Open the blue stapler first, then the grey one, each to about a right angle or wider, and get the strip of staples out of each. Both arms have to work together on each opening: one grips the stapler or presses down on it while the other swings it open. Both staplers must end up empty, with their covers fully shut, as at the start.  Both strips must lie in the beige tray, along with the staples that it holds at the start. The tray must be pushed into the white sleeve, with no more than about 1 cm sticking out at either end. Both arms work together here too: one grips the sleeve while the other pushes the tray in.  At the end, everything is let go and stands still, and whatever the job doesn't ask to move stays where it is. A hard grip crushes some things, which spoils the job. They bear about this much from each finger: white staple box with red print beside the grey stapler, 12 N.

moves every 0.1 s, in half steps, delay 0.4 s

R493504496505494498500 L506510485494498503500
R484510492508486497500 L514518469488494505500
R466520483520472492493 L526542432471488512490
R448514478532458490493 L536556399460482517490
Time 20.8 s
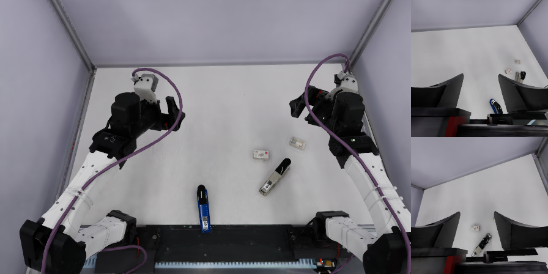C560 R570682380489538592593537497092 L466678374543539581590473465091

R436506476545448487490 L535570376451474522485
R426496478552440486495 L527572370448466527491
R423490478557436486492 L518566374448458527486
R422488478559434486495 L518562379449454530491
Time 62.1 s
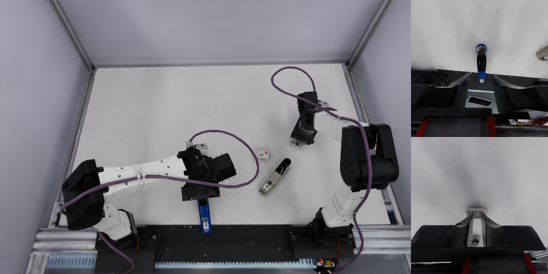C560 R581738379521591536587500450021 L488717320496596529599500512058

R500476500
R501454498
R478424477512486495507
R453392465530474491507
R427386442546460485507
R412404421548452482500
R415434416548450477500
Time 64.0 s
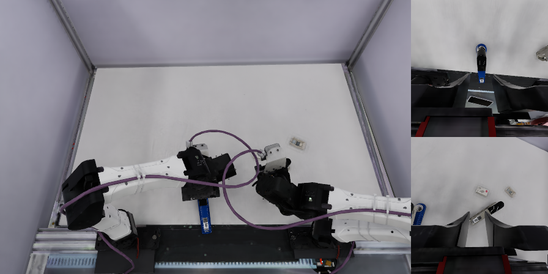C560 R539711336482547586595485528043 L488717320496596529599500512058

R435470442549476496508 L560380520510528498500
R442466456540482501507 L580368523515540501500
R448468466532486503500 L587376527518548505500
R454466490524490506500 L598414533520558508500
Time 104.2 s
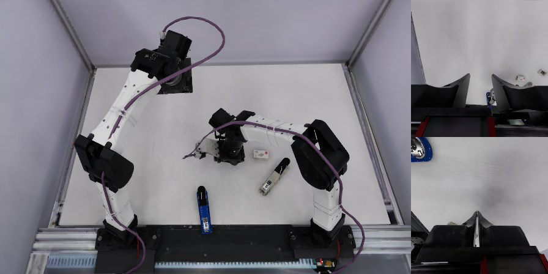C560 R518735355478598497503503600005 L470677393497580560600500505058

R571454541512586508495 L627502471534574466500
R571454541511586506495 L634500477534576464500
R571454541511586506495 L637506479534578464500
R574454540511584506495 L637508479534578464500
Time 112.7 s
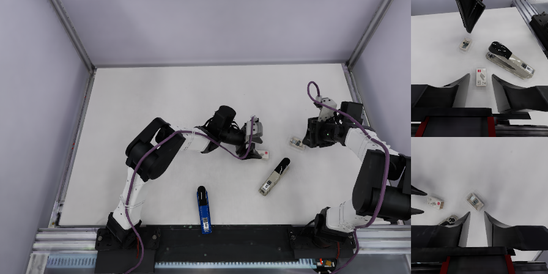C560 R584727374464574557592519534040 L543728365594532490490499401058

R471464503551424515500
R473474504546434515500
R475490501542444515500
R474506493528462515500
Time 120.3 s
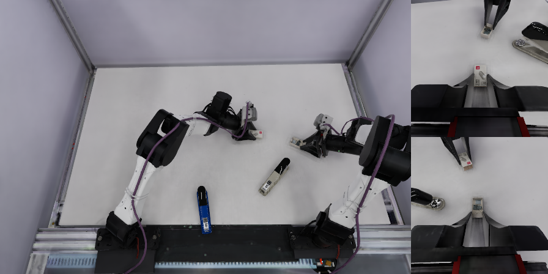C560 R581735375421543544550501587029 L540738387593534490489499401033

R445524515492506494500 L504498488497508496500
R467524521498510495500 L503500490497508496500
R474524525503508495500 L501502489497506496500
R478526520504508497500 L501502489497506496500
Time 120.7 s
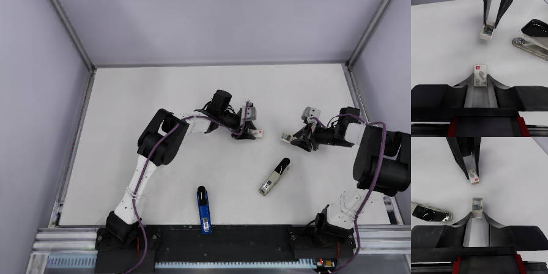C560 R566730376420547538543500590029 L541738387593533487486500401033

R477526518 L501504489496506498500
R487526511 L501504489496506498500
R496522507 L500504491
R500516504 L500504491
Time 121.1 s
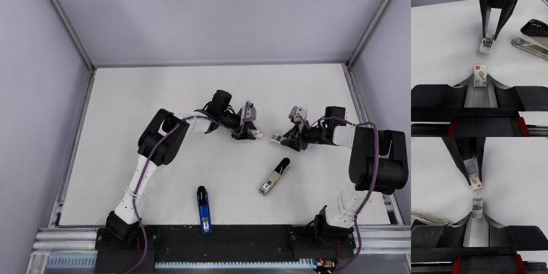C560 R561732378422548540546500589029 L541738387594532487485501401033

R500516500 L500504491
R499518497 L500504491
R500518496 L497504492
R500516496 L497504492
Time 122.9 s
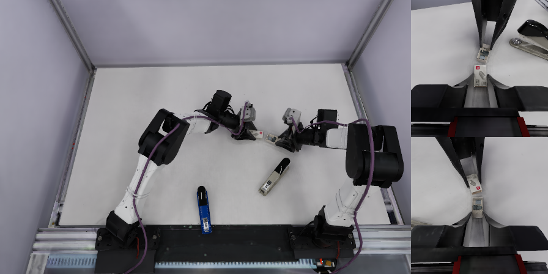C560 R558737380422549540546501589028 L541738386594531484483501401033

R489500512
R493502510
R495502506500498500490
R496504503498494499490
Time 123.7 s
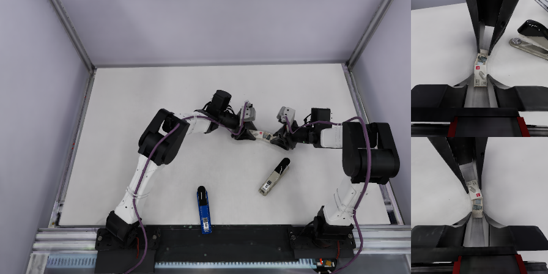C560 R554737382422548541546499589028 L541738386594531484483501401033

R499502497498472499490
R498500495500478500490
R499500493501484498490
R497500492500490500490
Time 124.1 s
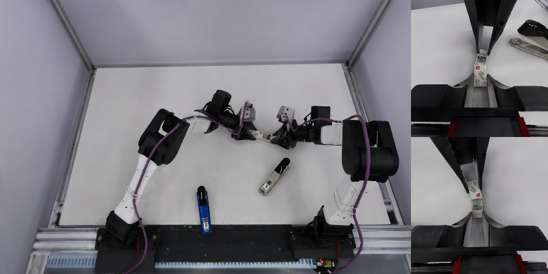C560 R554737382420549535540500592028 L541738386594531484483500401033

R497500492499492502490
R497500492496494503490
R497500492496494503490
R497502492496496503490
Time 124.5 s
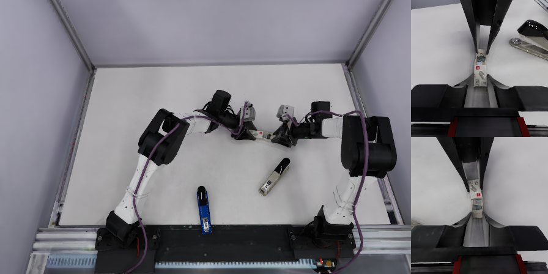C560 R554737383418549530534498594028 L541738386594531484483500401033

R496500491496498503490
R496500491
R497500494
R497500496
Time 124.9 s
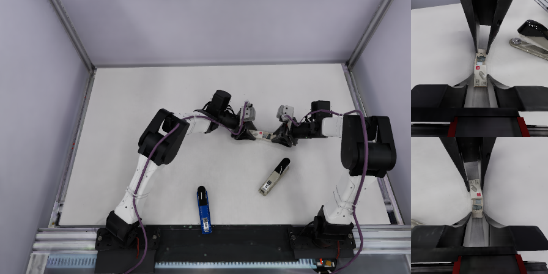C560 R554737383418550529532498595028 L541738386594531484483500401033

R497500496
R497500496
R497500496
hold
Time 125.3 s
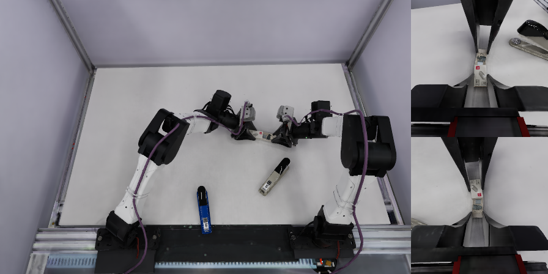C560 R554737382418549528531499595028 L541738386594531483483500402033

R496500498498498504490
R493498501500496504490
R489498503501492507490
R487496507501488507490
R486496511503484508490
R485496512503480506490 L503500504
R480496517505480507490 L503500504
R476496517507480508490 L505500503
R471496517508484506490 L506500501
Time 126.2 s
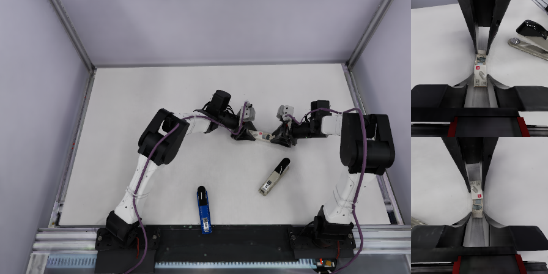C560 R553737382415547524528502596028 L541738385594530483482499402033

R466494514509488505490 L509500500
R466494514509492500490 L509500500
R466494514507496499490 L509500500
R477494513 L509500500
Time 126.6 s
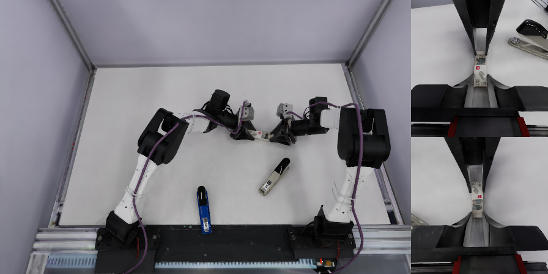C560 R552738384412543517521504598028 L540738386594530483482499402033

R489494512 L508502502
R494494511 L508502502
R497494510 L508502502
R497494510 L506502501
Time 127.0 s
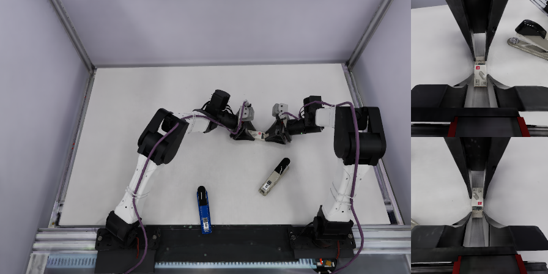C560 R548738384411543515517502599028 L540738385594530482482499402033

R497494510 L508502502
R497494510505500498490 L508502502
R497494510507500499490 L508502502
R497494510507500499490 L508502502
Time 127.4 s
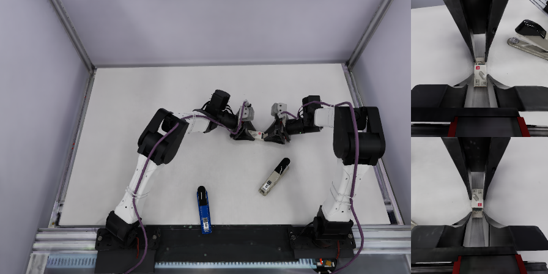C560 R547738384411543515518503598028 L540738385594530482482499402033

R497494510507500499490 L509502500
R500494509507498499490 L508502502
R500494509507498499490 L508502502
R500494509508498497490 L508502502
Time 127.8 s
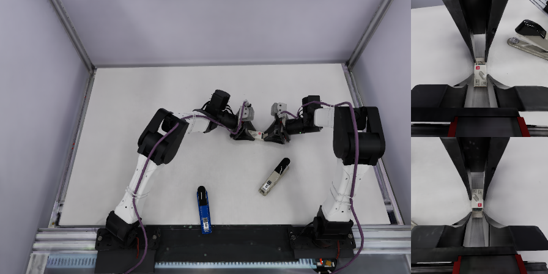C560 R547738384411543515518503598028 L540738385594530482482499402033

R502496505507500499514 L508502502
R502498501507502499514 L508502502
R514500498505502498513 L508500502
R529500492 L508502502
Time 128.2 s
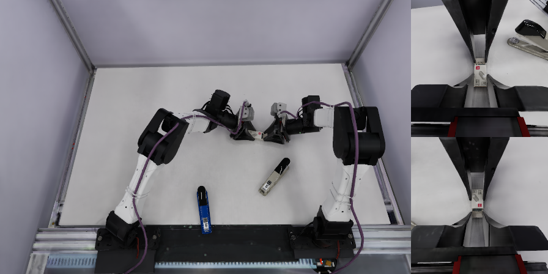C560 R547738384411543515518504598028 L540738385594530482482499402033

R543496495 L508502502
R550496490 L508502502
R554496492 L506502501
R551498493 L506502501
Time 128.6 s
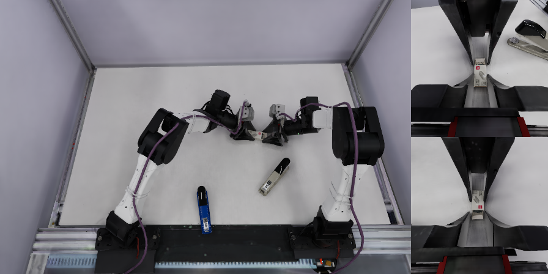C560 R545738384411542515517501599041 L540738385594530482482499402033

R538498497497502496495 L506502501
R528498499498502499495 L506502501
R522500500498502499493 L506502501
R521500502 L506502501
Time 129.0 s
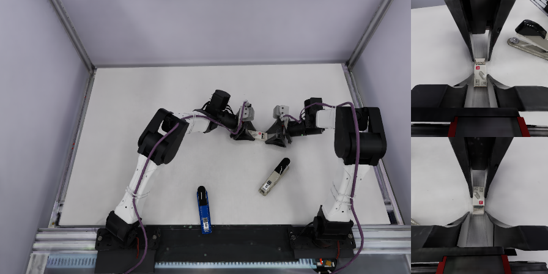C560 R550738383410542515517500599041 L540738385594530482482499402033

R521500502496504498473 L506502501
R521500502496504498474 L506502501
R520500501496504498482 L506502501
R513502500 L506502501
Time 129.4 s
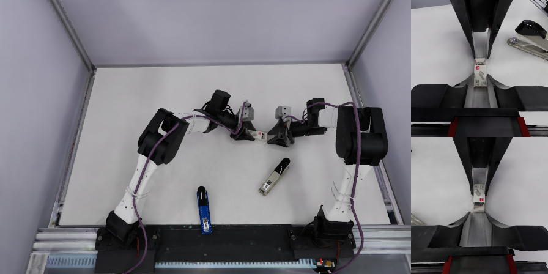C560 R550738383410542515516499599036 L540738385594530482482499402033

R505504498 L506502501
R501504498 L506502501
R500504500 L506502501
R500504500 L506502501
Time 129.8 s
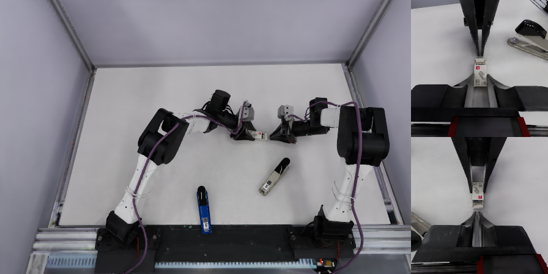C560 R553738383411542516518500598008 L540738385594530482482499402033

R500506500 L506502501
R500504500 L506502501
L506502501
L506502501
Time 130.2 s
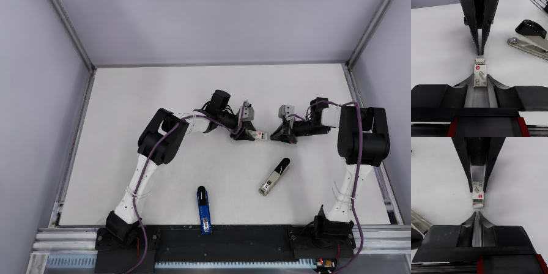C560 R553738383411542516518501598008 L540738385594530482482499402033

L506502501
L506502501
L506502501
R496502503500504500500 L506502501
R494504503502506501500 L506502501
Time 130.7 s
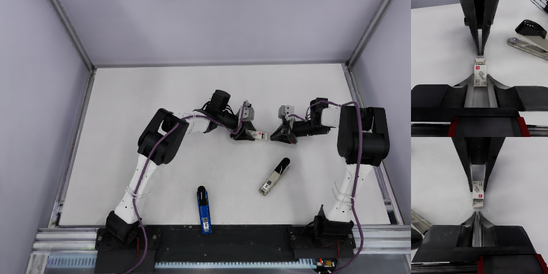C560 R553738383411543516518501598008 L540738385594530482482499402033

R488506505 L506502501
R483506498 L506502501
R477504497 L506502501
R471504496 L506502501
R466506496 L506502501
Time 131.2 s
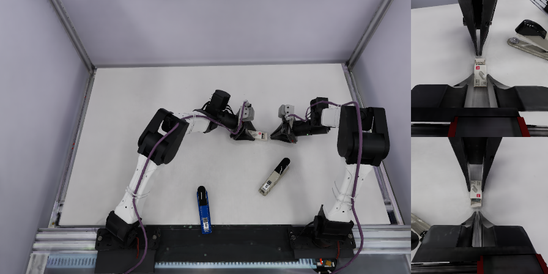C560 R553738384411542518520499598008 L540738385594530482482499402033

R465506493 L506502501
R470506493 L506502501
R471506492495502497500 L506502501
R474504489495500497500 L506502501
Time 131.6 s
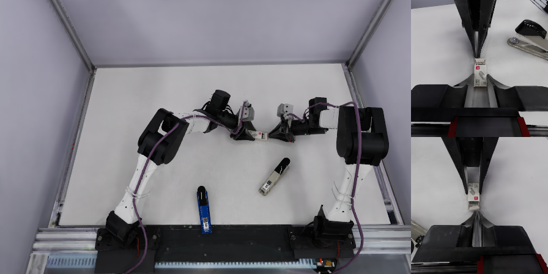C560 R551738386411541519520498598008 L540738385594530482482499402033

R477504488495500497500 L506502501
R484504487495502497500 L506502501
R487504486495502497500 L506502501
R489504486 L506502501
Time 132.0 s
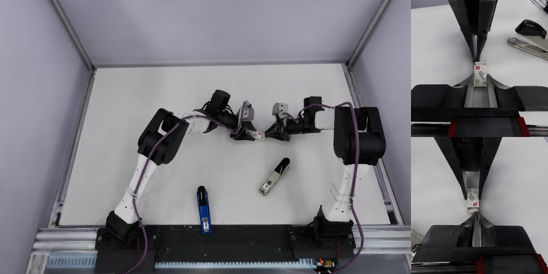C560 R547738387411541520520498598008 L540738385594530482482499402033

R490504484 L506502501
R491504482 L506502501
R493504483 L506502501
R493504483 L506502501
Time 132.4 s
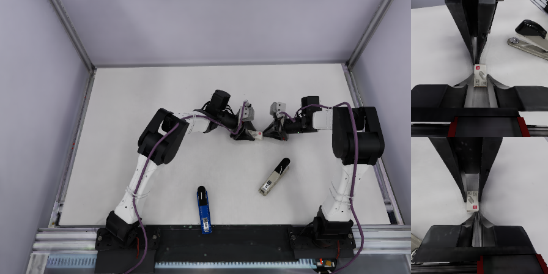C560 R546738388411541520521499598008 L540738385594530482482499402033

R494504486494500499500 L506502501
R496504487494500499500 L506502501
R497504487494500499500 L506502501
R497504489 L506502501
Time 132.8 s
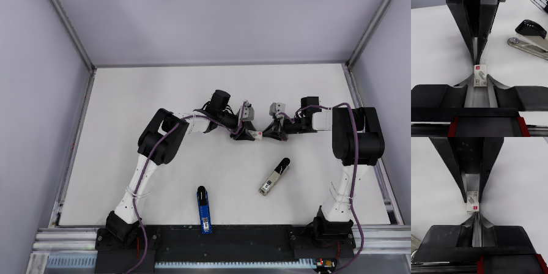C560 R545738387411542520521497598008 L540738385594530482482499402033

R498504490 L506502501
R498504490 L506502501
R500504491 L506502501
R499504493 L506502501
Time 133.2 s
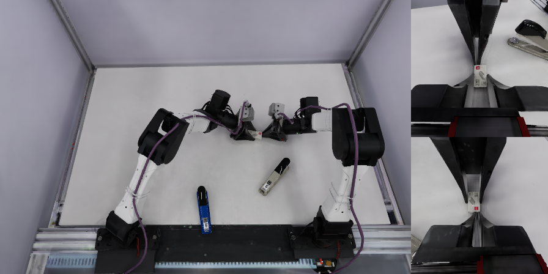C560 R545738387412542520521498598008 L540738385594530482482499402033

R499504493 L506502501
R500504496 L506502501
R500504496 L506502501
R516498490 L504502500502498501514
R532490485497498501500 L502500501502498501508
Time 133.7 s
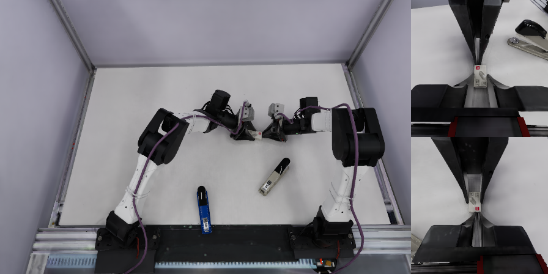C560 R545738386412542520521498598008 L540738385594530482482499402033

R550466481498496499507 L500500500502500501528
R565442484500496500507 L495500504502498501519
R569418497504498500531 L495500504500498500516
R561394513515498501527 L495500509
R544396523524498501528 L495496509
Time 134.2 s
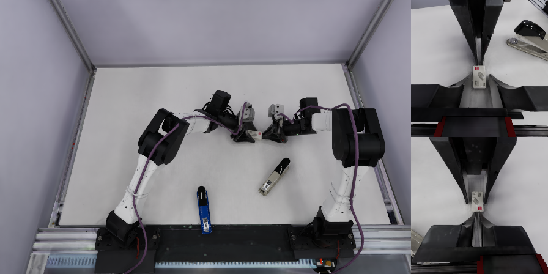C560 R546738383411543516519503598010 L541738385594530481481499402046

R531412523524496501510 L495494509
R523438525521498502507 L495480509
R517456532521500504500 L495466509
R517464536523500503500 L490446511
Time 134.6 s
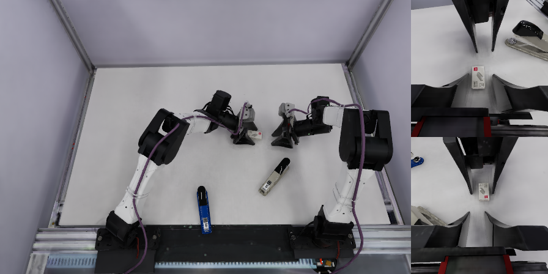C560 R554730379412545513519510598043 L541738384593530480480499402061

R517464540526502502500 L487424511
R518464543526502502500 L477402515
R517464545526502502500 L468382519505496498500
R515466541525502504500 L475378523511498492500
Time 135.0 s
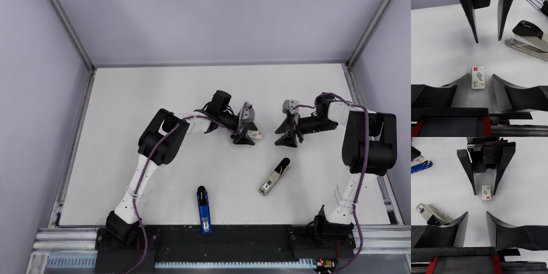C560 R554727376411545511518511598049 L541738384593530480480498402062

R507472531521500504500 L478376529515500488500
R498482517513500505500 L487392534520500483500
R497490510507498504500 L495406531520500483500
R497496505 L502410530521502481500
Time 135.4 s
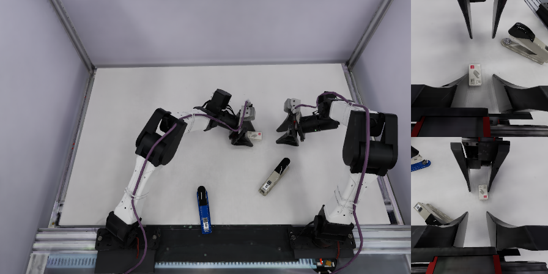C560 R556726379412545513519508598049 L538735381591535479481489402062

L507408531524502481500
R497504496 L509408531524502481500
R497506496 L508406533524502479500
R500506496 L509410531524502481500
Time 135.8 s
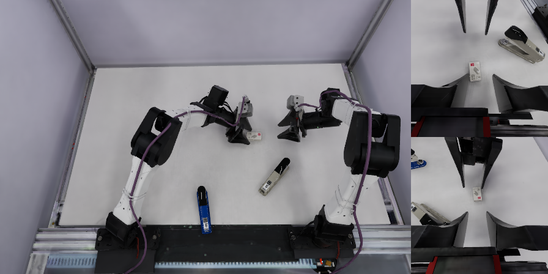C560 R557722382411543517518500598049 L535733381590537479483487402062

R500506496 L509422527521502481500
R500506496 L507450517514502487500
R500506496 L505484503505502494500
R500506496 L503512495
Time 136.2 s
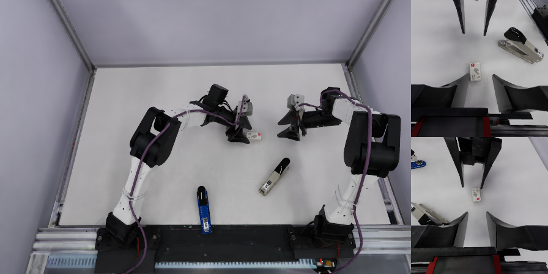C560 R557722382411542517518499598049 L535727383591536481483491402062

R499506497 L501520494494500503500
R499506497 L499522493494500503500
R499506497 L499522493494500503500
R499506497 L499520493494500503500
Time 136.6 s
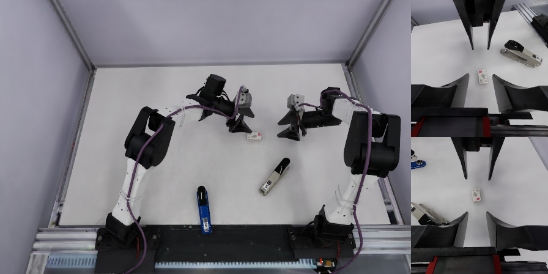C560 R557722382411542517518499598049 L536718386594530483482501402062

R499506497 L498520495494500503500
R498506499 L498520495495500504500
R500504500 L498520495
L498520495
L497518496
L496516498
